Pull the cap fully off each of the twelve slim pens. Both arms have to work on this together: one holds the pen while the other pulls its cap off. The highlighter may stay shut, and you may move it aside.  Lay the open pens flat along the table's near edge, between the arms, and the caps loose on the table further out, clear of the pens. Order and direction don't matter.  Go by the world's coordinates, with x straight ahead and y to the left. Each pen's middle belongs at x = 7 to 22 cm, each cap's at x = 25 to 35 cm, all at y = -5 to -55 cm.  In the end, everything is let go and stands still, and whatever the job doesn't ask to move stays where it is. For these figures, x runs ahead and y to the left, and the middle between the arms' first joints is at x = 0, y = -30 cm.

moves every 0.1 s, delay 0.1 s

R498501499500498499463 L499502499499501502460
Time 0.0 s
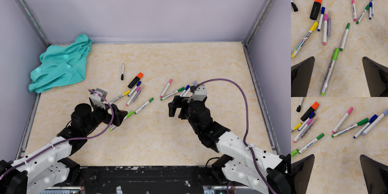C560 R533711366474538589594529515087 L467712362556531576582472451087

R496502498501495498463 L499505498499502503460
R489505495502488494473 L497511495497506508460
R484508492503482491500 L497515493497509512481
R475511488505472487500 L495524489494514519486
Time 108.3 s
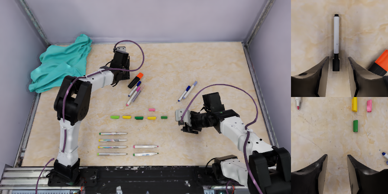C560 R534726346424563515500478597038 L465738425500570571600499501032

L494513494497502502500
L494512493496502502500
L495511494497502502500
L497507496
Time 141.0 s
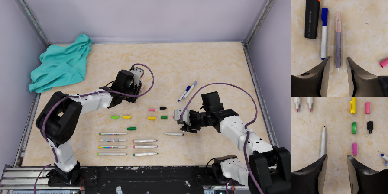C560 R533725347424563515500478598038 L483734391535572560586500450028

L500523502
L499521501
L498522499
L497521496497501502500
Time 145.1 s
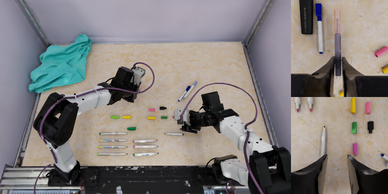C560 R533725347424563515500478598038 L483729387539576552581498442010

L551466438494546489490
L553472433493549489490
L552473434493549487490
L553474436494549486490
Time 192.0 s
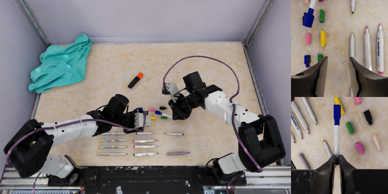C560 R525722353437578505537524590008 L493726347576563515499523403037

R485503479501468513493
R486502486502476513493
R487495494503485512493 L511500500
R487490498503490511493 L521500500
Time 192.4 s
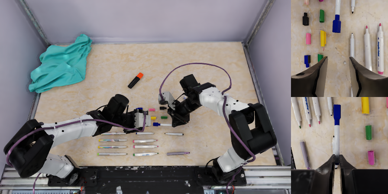C560 R524728347436575485510528595008 L493726347576564515499523403037

R488487499502494510493 L532500501
R488487499501495510493 L541493506502498498500
R488487498501496509493 L539485513504497496500
R489487498500496509493 L534483515505496495500
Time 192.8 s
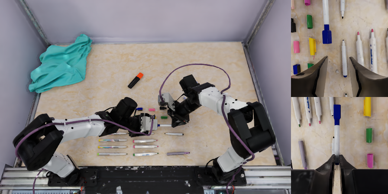C560 R524728347435574484506526596008 L499731344574567509495519402037

R490488499500497508493 L523484515505495496500
R491489500500498507493 L516485514505495496500
R492490501501499506493 L513485512505496496500
R493492501501499505493 L514484512505497495500
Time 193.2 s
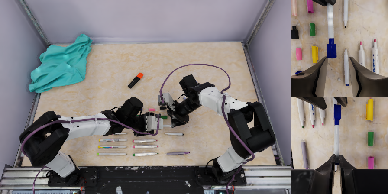C560 R523727347433572482503527596008 L503731345573568511496520402037

R494493501501500504493 L514483511504498495500
R497495502 L514484511504498495500
R501499502 L511486510504498496500
R502500503 L506492506503498497500
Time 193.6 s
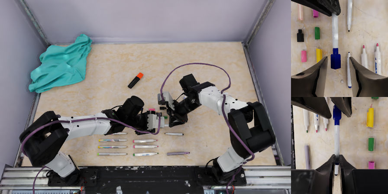C560 R521725346429568480500528596008 L506728346575565513498522403037

R502501503 L501499502
R503502502
R503503501 L498502500
R503503501 L498503499
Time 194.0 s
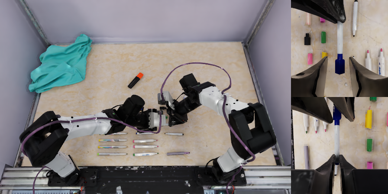C560 R520724347429568481500526596008 L507726348576563516500525403037

R503504500 L498503498
R503504500 L498503498
R503503499 L498503498
R502502499 L498503498
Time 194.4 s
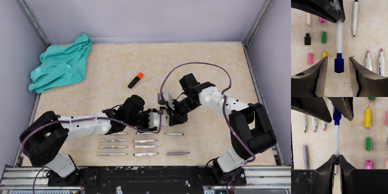C560 R521725347430569482501525597008 L507726348576563516500525403037

R501502498 L498503498
R501501498 L498503498
R501501498 L498503499
R501501498 L498503498
R501501498 L498502499
R500501498 L498502499
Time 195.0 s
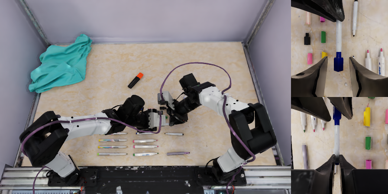C560 R521725347430570483501525597008 L507726348576563516500524403037

R500501498
R501501498
hold
hold
hold
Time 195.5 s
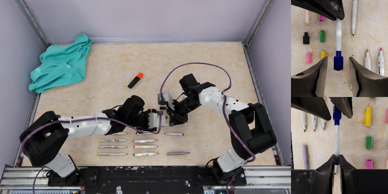C560 R521725347430570483502526597008 L507727348576563515500524403037

hold
L500500500499500500462
L500500500499500500462
L500500500500500500475
L500500500500501500484
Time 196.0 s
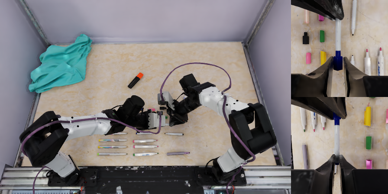C560 R521725347430570483502526597008 L507727347576564515500524403016

L501500500500501500484
L500500500500500500484
R507500499 L493499499
R515500499 L486499500
R522501499 L478499500
R528501500 L470498499
R535503500 L460502500499499503490
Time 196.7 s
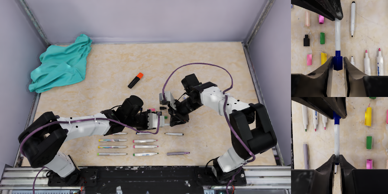C560 R522724347427566482499526597008 L507725347579560514498525403016

R543508499500500494493 L452508500497498506490
R543509493501501489493 L450517504495496510490
R541510487501501485493 L449525508492494513490
R519504471506498491493 L463513519491499507490
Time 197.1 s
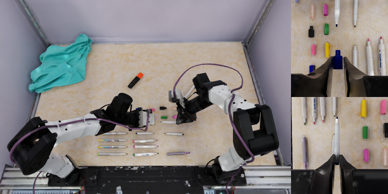C560 R530723348425565485502525597008 L497724349578560515500524403016

R506502462511496495493 L469502529490502502490
R503511456514497497493 L464500546487502500490
R501517460516499498493 L463498553485504499490
R500524473514501498493 L468506543486507498490
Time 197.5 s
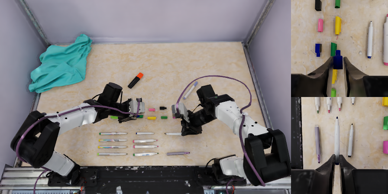C560 R534724334429569488499516599008 L485728361574566513505514401016

R500526483512503498493 L472515530486508498490
R499524496509503498493 L482520511488509497490
R498521503507504498493 L490520502491508497490
R498518509505503499493 L497514498495506496490
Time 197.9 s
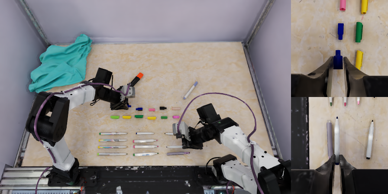C560 R534732323430571494498506600008 L475734374574567504504502400016

R498517511504503499493 L502510498498505496490
R498515511504502500493 L503505500500503496490
R498514511503502499493 L503505501500502496490
R498509510503502499493 L503502501501502496490
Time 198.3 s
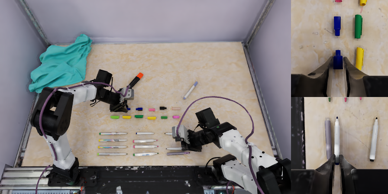C560 R534737323430571496499505600008 L474739373574567500501499400016

R498505510503502499493 L502501500500502497490
R499502509 L501500498499502497490
R499502507 L501500497499502497490
R499502506 L501500497499501497490
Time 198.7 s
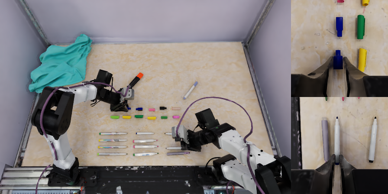C560 R534738324430571498500503600008 L475740374574567500500500400016

R499502506 L501499497499501497490
R500502505 L501500498
R500502503 L500500498
R500501502
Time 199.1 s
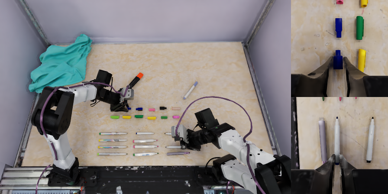C560 R534738325430571499501502600008 L475739374576565499500500400016

hold
hold
hold
hold
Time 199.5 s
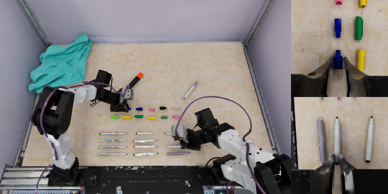C560 R534739326430572500501502600008 L475739374576565499499499400016

hold
R500500500500500500517 L499500500500500501514
R500500500500500500517 L499500500500500501508
R500500500500500500515 L499500500500500501507
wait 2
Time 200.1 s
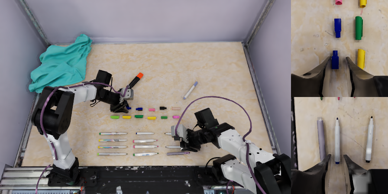C560 R534739326430572500501502600024 L475739374576565499499499400024

hold
hold
R497482507503500502500 L501484504502500500500
R494465514507500503500 L503467510505500499500
R495453517508500504500 L509455512505498498500
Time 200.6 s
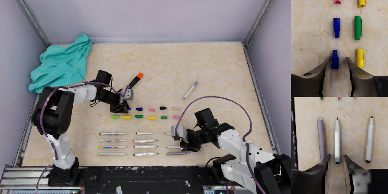C560 R534738326430572500501501600024 L475739373576565498499498400024

R497447519508499504500 L515443516507496498500
R505463522507499503500 L530444518507490498500
R511478526506498502500 L541452517504484498500
R513490532509498504514 L563468520502476498508
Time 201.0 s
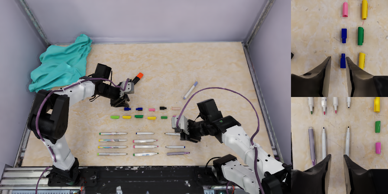C560 R533724334428569508502491600024 L479728376577564503503501400024

R511492536512495505514 L577477529502469497508
R506497531513494506511 L586479540505462496507
R501499529514494507500 L590482548505458494500
R496497521512494506500 L589486550505455494500
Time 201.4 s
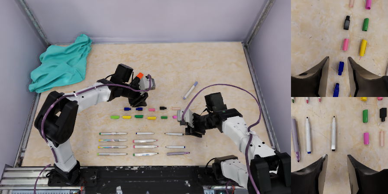C560 R538727342428569512504487599038 L500725377574566516521500402032

R495495514509495506500 L587484551505454493500
R495494507506496505500 L586482549506454492500
R496494503504497504500 L584480547507454491500
R497495502503498504500 L568491540506459492500
